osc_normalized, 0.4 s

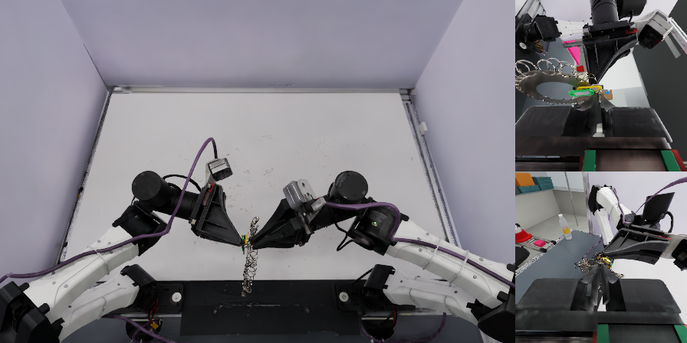R 46 7 325, -34 94 1, 94 34 2, 2. L 54 48 330, -30 -95 6, -8 9 99, 3. Camera -172 9 946, 52 0 -86, -1 -100 0

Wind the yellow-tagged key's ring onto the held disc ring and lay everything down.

[0.044, 0.000, 0.006, -0.006, 0.008, -0.275, 1.00, 0.061, 0.017, 0.003, -0.055, 0.079, 0.333, 1.00]
